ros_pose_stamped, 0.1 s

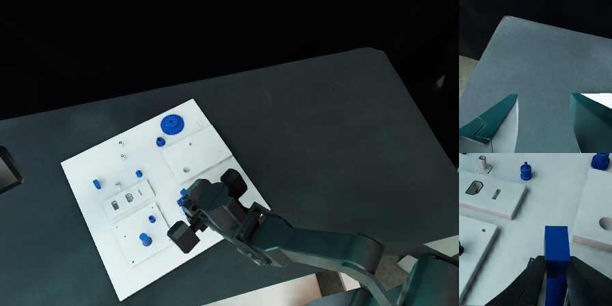R 317 26 86, 68 48 -55, 58 -82 1, 9. L 354 367 294, 75 24 -62, 31 -95 1, 28. Camera 20 -1 807, 47 -10 -88, -23 -97 -2
right_pose: {position: {x: 0.3169, y: 0.0264, z: 0.0860}, orientation: {x: -0.839, y: -0.268, z: -0.452, w: 0.139}}
right_gripper: {position: 0.0087}
left_pose: {position: {x: 0.3541, y: 0.3671, z: 0.2936}, orientation: {x: -0.888, y: -0.145, z: -0.432, w: 0.063}}
left_gripper: {position: 0.0276}

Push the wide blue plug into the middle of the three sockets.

right_pose: {position: {x: 0.3169, y: 0.0264, z: 0.0860}, orientation: {x: -0.840, y: -0.268, z: -0.451, w: 0.140}}
right_gripper: {position: 0.0000}
left_pose: {position: {x: 0.3664, y: 0.3467, z: 0.2820}, orientation: {x: -0.900, y: -0.155, z: -0.407, w: 0.030}}
left_gripper: {position: 0.0281}
